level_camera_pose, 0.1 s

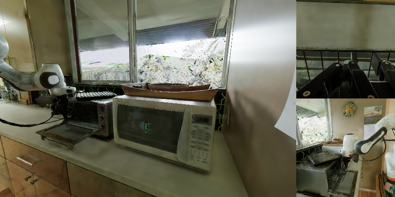R -529 272 744, 5 99 16, -93 -1 37, 29. Camera 422, 0 18 98, 100 0 0
R368568436505599516407499537029

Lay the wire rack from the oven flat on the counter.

R367568433506599516407500537000
